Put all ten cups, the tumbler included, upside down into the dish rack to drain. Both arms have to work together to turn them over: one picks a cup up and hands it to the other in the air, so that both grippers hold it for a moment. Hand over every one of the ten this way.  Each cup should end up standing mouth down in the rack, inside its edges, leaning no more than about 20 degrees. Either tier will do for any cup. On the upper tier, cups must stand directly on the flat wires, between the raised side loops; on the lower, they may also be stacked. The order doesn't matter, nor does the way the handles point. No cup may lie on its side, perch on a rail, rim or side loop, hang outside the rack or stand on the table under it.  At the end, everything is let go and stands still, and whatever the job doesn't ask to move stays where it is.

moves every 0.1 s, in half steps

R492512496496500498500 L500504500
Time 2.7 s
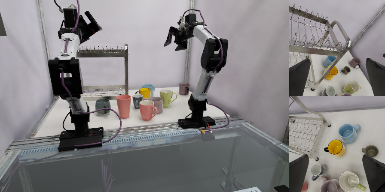C517 R545512564450529582585532542091 L434491514515482597583449477091

R483524495493500495500 L498506501500498503500
R467548490486500488500 L496514501497498505500
R453568486478500484500 L494516499496496508500
R456572486476502483500 L493518501497496510500
R460582491474506483500 L493524501497494512495
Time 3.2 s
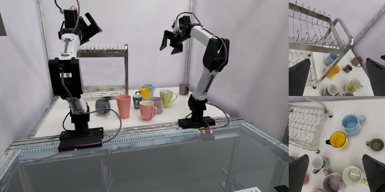C517 R537520561449538577586529542091 L433493515515485598584449479091

R463586491472508481500 L490528500495492514495
R457588488472508481500 L489530499495492517500
R455588487471508479489 L489532499495492519489
R456588486473508478489 L489534499493492521489
R459586486474510480492 L487536500493492521492
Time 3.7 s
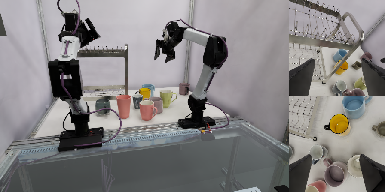C517 R526535558454556569589525539080 L431500516511490599588455485076

R459586486474510480470 L487536500493492521488
R458586485474510480470 L487538500493490521489
R458584485474508480478 L490536500493490521492
R456584483474508480487 L490534500495492519494
R455580482474508480489 L487532500495490519495
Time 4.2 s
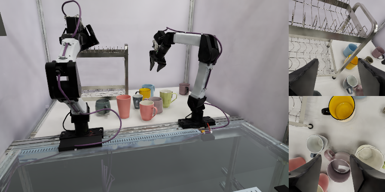C517 R517551555463573558592519534044 L429507516508497600592462492062

R455576482477508480491 L484530500495490519500
R452570481477508480500 L487524500496492518500
R452566481478506482500 L489520499497494515500
R454560483479506483500 L489518499498494514500
R470540488486506488500 L493510498499496511500
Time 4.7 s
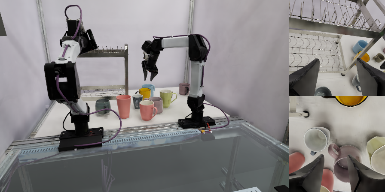C517 R507567552473585545594513532040 L427512517503501600595469497060

R476534489487506487500 L498506497500498510500
R477526490490506490500 L500500497502498509500
R474526490490506490500 L500500497502500506500
R477532487489504489500 L498500497502500506500
R483528488491504489500 L498498497502500506500
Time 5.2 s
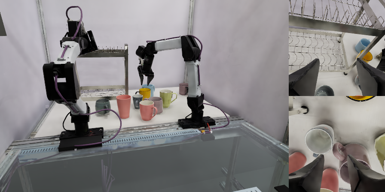C517 R502574550479590538595510529040 L427514517503502600596471498060

R487518490493504491500 L498498497502500506500
R487512490495504494500 L500496497
R490508490495502494500 L500496497
R491510492495502494500 L500496497
R490512490495502494500 L498496497
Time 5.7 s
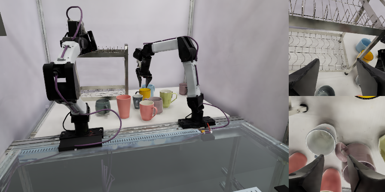C517 R499577550482592535596508529040 L427514517503502600596472498060

R490512490495502494500 L498496497
R494508489495502494500
R495502491
R498498491
R499498493
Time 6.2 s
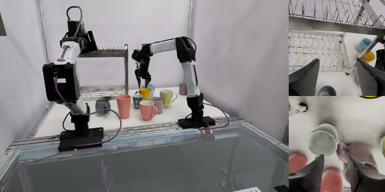C517 R498579549483593533596507528040 L427514516503502600596473498060

R499498493
R499498493
R499498493
R502500496
hold
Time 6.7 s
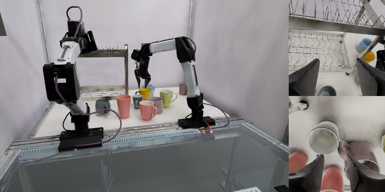C517 R498579548484593532596507528040 L427514516502502600596473498060

hold
hold
hold
hold
hold
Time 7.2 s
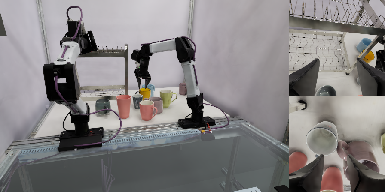C517 R498579548485593533596506527040 L427514516503502600596473498060

R498510501
R497522500
R497548500
R496570498
R498564497
R490554500
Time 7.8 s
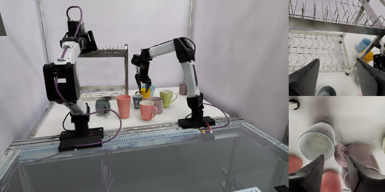C517 R499587548487594532596504527040 L427513516503501600596473497060

R487546503505500506500
R490548503504500505500
R494540499
R494532502
R494528502
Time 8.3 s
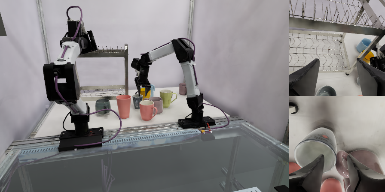C517 R498592548485593533596506527040 L427513516503501600596473497060

R496532498
R498532497
R499530498
R500530497
R500530497
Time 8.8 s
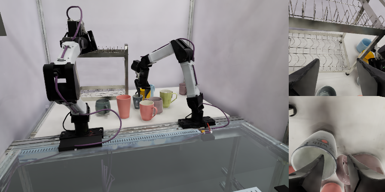C517 R498596548485593533596506527040 L427513516503501600596473497060

R500526497500500500488
R500520497500500500488
R500514497500500500491
R501512494
R502512496
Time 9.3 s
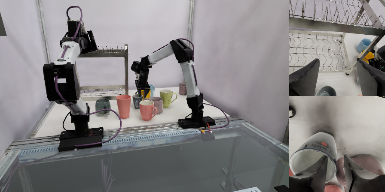C517 R498597549485593534596506527028 L427513516503501600596473497060

R502512493
R503512495
R502508496
hold
hold
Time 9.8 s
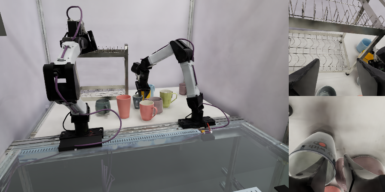C517 R498599548485593533596506527028 L427513516503501600596473497060

R498498501501500502471
R500498500500498500471
R500498500500500500482
R503498498499498498495
R503498498500498500495
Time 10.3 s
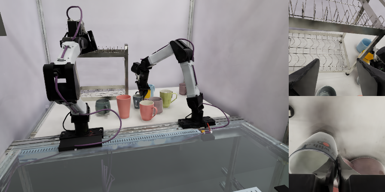C517 R498599548485593534596506527005 L427513516503501600596473497060

R503498498500498500495
hold
hold
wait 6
R492480503499498506495 L506502501500500497500
R483462508501498512495 L512504499499500493500
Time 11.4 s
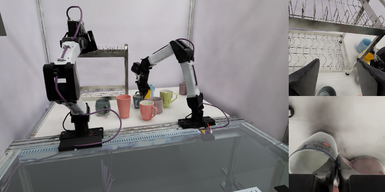C517 R498599548484593534596506527005 L427513516503501600596473497060

R473434511502498522495 L520508497499500486500
R463406514505496532495 L528510496498502481500
R453388521505496539495 L528512496498500478500
R449374522507494551495 L533516497498500471500
R453374521504494558495 L542520495497500464500
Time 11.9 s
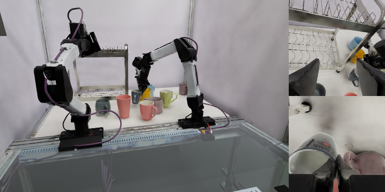C517 R495589547473591532594518530005 L433516516507502600593464494060

R461386512503490562495 L551520493498500458500
R462392507503488566495 L551516493498498456500
R463402498503484569495 L546514494497494454500
R462404497502482570495 L542512495497492451500
R460402498503482572495 L540512496497492451500
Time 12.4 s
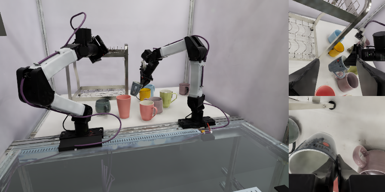C517 R495577545447580529584544533005 L447521514514504599581443490060

R459398499503482572495 L540514496497492451500
R462398497503482572495 L542512498497492451500
R465396494503480572495 L543510497499492450500
R467394493501482573495 L543510497499492450500
R468392492501482573495 L544510498499494450500
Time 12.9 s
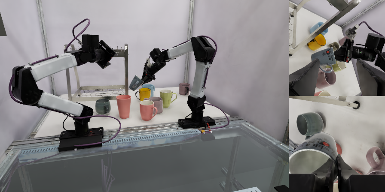C517 R495570543425562522566567536005 L458526512518502598564423490060

R470390491501482573495 L544510498499494450500
R473386488501482573495 L546510500497494451500
R475384487501482573495 L551512500497496451500
R477382487504482573495 L554516501495496451500
R479382486504480573495 L554518501495498451500
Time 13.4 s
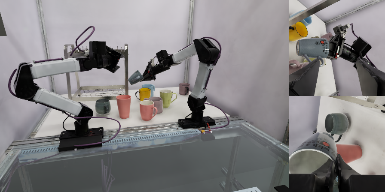C517 R494562540409538517541585534005 L469530511520499598541409491060

R482380486504480573495 L554516498495498451500
R486382488504480570495 L549512497497498454500
R490384487508482565495 L543510497498498458500
R493392488510484558495 L536506497499498463500
R494410492510486545495 L522500498499496473500
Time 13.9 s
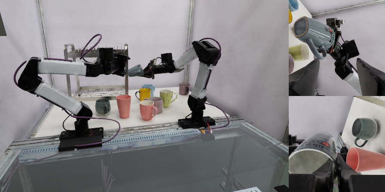C517 R492553538401509511513594533005 L478533510521497598519402493060

R496422495508488539495 L519500498498498478500
R499432498506490533495 L516502498498498481500
R500440497505492532495 L519510498498500484500
R502444499505492532495 L522516498497500487500
R502448499507494528495 L520516497497500490500
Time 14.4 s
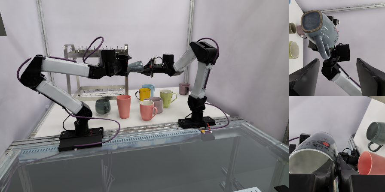C517 R491547537400496508498595532005 L481533510520494598507401493060

R502448499507494528495 L519514495497500490500
R503448498507494528495 L519512495497502490500
R503452500506494523495 L513512497497500492500
R503460500506496518495 L509512498
R504464502505496513495 L506512498
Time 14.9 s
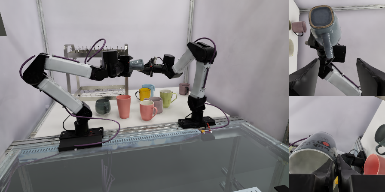C517 R491544536401488505490594532005 L483533510520493598501400493060

R504468502507498512495 L505512496
R502472503506498511495 L505514496
R502472503506498511495 L505514496
R504476505506500508495 L505514496
R502480506506500508495 L503512500
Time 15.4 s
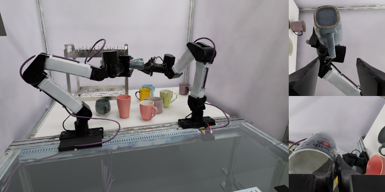C517 R491542536401485504487594532005 L484534509520493598500400493060

R501482504507500505495 L503510500
R500486503505500503495 L501508502
R497490502 L500506500
R500492503 L500504500
R500496503
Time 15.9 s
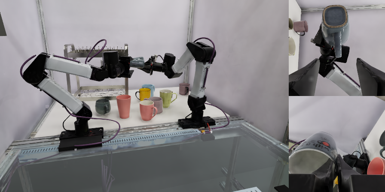C517 R491540536402483503485593534005 L484535510520495598502400494060

hold
hold
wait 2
L508488507499500496500
L516480510497500490500
L535478526492500486500
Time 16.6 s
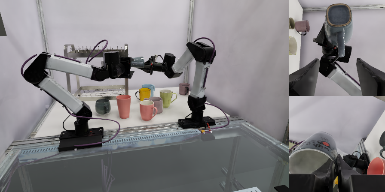C517 R491540536402483504485593534005 L485536510520497598502400496060

L551470536488498484500
L556466542489500486500
L549470543490500487500
L533480532493500491500
L518472529497500490500
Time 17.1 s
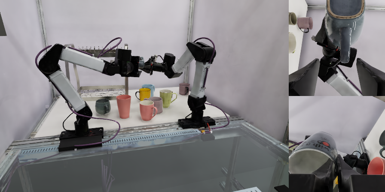C517 R491541536401483504485593533005 L496537517519504598501400504060

L512472529501502492500
L508474532502500493500
L507472525503502495500
L508470519504502492500
L504468518504500492500
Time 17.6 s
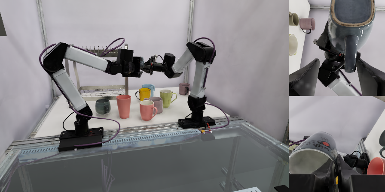C517 R491541536401483504485593533005 L497539521519507598502400507060

L501470517505498493500
L500470516505498493500
L499468511505500493500
L499466508505500491483
L501464507505500491483
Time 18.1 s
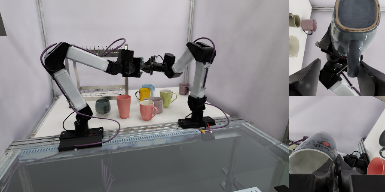C517 R491541536401483504486593534005 L497539522518507598502400507050

L501464507505500491488
L499472506503500495500
L499474506503500495500
L499474506503500495500
L500480503
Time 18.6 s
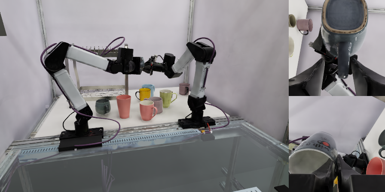C517 R491541536401483504486593534005 L497536523518506598500400506044

L499488498503500498485
L498494494502500499485
L499496496502500499460
L499496496502500499469
L499496496500500500480
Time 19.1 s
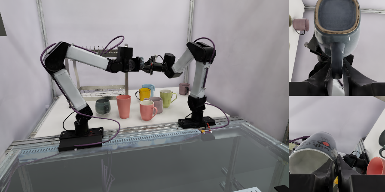C517 R491541536401483503486593534005 L497535523518504598498400505013

L498506494500500503487
L498506494500500503487
L498506494500500503487
L498506497
L496506498
L496506498
L496506498
L496506498
L496508498
L497508500
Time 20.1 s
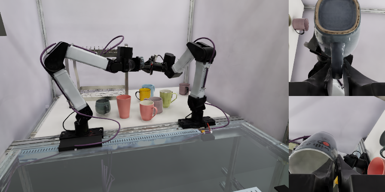C517 R491540536402483503485593534005 L497534523519504598497400504013

L497508500
L497508500
L497508500
R498510494499496498509 L508498497502504499490
R495516487496492495500 L516488495503508495490
R497522480498490494523 L522480493504512492490
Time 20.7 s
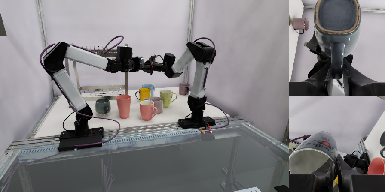C517 R491540536402483503485593534007 L496534523519504598498400504013

R499528476495486491522 L528472491506516488490
R522530486495488491517 L516472488506514488490
R542532492494488489500 L503466488506510485490
R550542486494488482500 L480468488507506489490
R553556476493488478500 L462466487507504492490
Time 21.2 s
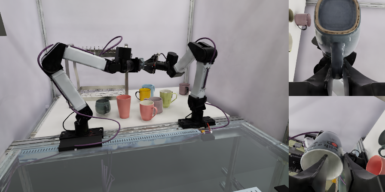C517 R497538537402482502484591538027 L496535520524505597499400506013

R518574445491486466500 L449474494507502502490
R487592429492486458500 L443484502504500512490
R473596433489488457500 L453490509504500515490
R457608432489490453500 L455500510503500523490
R452616441488494446500 L453508511501502530490
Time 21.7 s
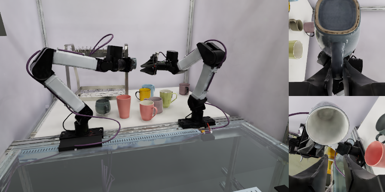C517 R495543526400496497495591541027 L484536520521508597511401506013

R459604454490498452500 L462504510501502524490
R464592457495498448500 L454502513502502529490
R470588462501500446500 L451504513503502533490
R470586462502498440500 L440512517501500540490
R474590460503496436500 L432512517502498544490
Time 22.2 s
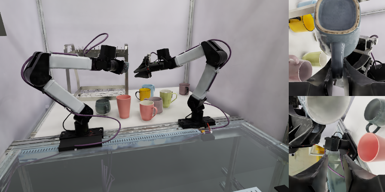C517 R486549519402517498515589544027 L471542522515516598534407510013

R483596468501496433500 L432512517500500546490
R488606471498496430500 L434514519500500546490
R493608472497496428506 L434516519500500546490
R498604471500496429506 L435516521501500547490
R503596472500494429509 L435512521501500547490
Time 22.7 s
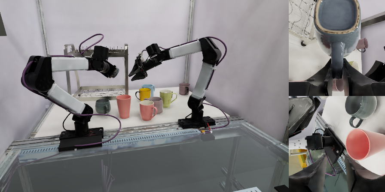C517 R480555517411545502541578548032 L454550525504526596561423519013

R507592474501494430506 L432508523501500547490
R511590476500492429506 L432504523503500546490
R516592475498492430500 L430504524503500546490
R520588474497492428500 L431502526504500548490
R525588473497492428500 L428500528504502548490
